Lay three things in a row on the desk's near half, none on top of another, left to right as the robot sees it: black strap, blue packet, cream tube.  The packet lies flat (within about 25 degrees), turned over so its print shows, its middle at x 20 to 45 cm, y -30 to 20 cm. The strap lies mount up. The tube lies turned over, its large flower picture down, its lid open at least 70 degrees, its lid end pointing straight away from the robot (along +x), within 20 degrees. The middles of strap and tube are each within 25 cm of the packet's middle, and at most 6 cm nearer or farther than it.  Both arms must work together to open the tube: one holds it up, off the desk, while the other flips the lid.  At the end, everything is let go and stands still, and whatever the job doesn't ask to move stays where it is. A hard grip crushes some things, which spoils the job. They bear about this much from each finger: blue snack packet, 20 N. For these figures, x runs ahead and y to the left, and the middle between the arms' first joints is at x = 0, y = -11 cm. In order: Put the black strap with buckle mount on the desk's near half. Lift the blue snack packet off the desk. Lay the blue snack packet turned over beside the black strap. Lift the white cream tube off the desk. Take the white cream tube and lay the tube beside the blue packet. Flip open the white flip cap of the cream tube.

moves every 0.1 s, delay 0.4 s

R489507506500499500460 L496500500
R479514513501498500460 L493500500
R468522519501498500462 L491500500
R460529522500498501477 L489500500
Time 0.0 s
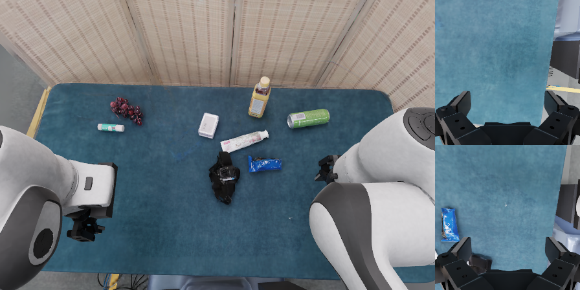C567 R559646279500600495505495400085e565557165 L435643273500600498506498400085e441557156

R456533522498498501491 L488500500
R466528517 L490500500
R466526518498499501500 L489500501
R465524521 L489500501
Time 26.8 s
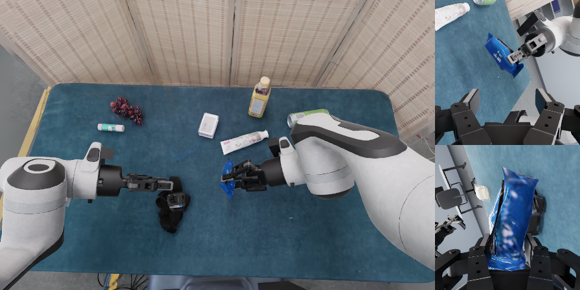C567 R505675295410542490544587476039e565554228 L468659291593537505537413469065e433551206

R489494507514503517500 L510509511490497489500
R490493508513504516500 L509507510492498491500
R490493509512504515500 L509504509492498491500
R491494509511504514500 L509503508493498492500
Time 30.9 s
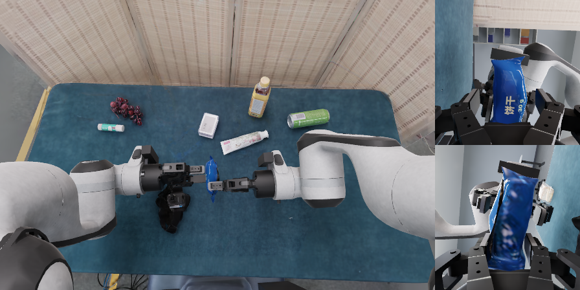C567 R494666291400499494498599516039e573561240 L490665299600498506498400506065e437563236

L509497500499499503500
L506497500
L504496499
L502496499
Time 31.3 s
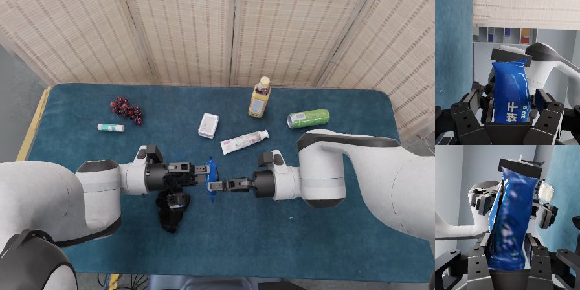C567 R493666291400499493498599516039e573561240 L493666299600498506498400506065e438563236

L502496499
L502496499
L502495499
L502495499
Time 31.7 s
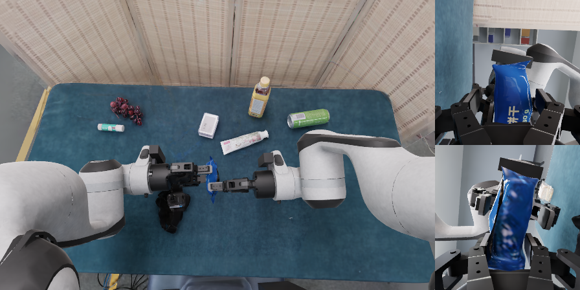C567 R494666290400500493499599516039e573560240 L495666299600498507498400506065e439563237

L501496499
L500498500
hold
hold
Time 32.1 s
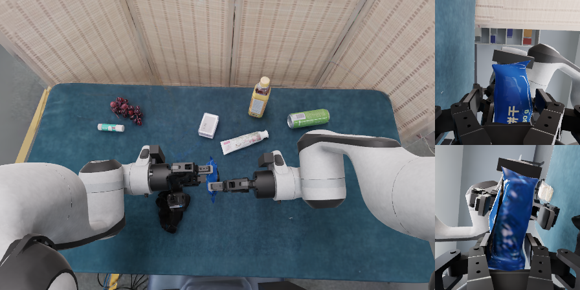C567 R494666290400500493499599516039e573560240 L495666299600500507500400506065e439563235

L499502501
L499502501
L499502501
L499502501
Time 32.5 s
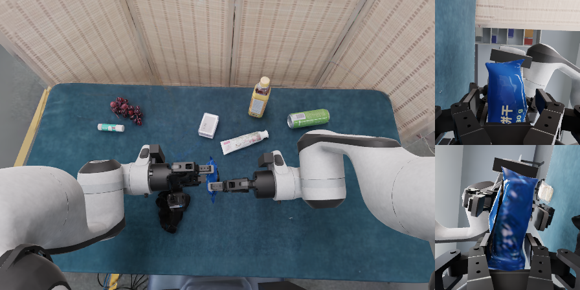C567 R494666290400500493499599516039e573560240 L495664299600501507501400506065e439561233

L499502501
L499502501
L499502501
L499502501500500499475
L500502501500501499475
L500502501500501499475
L500501501500501499490
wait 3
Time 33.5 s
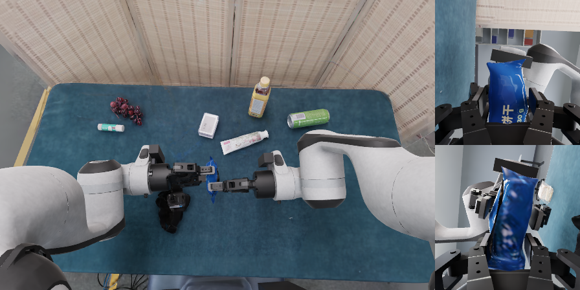C567 R494666290400500493499599516039e573560240 L495665299600501507501400507045e439561233

hold
hold
hold
hold
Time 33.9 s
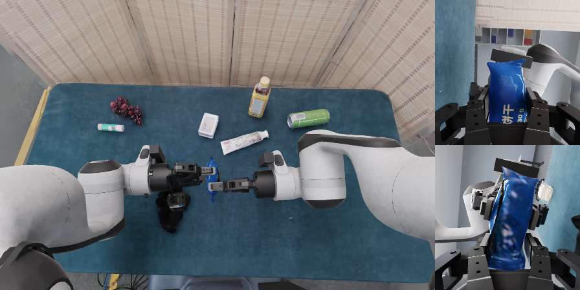C567 R494666290400500494499599516039e573560240 L495665299600500507500400507040e439562234

hold
hold
hold
hold
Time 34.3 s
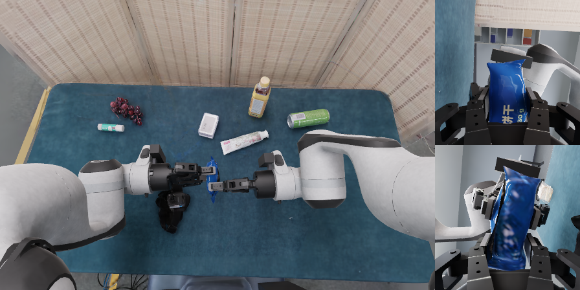C567 R494666290400500494499599516039e573560240 L495665299600500507499400507040e439562235

R499500500500500500531
R499500500500500500531
R499500500500500500529
R500500500500500500518 L500500498
R501500501500500500506 L500500497
L500501497
L500500497
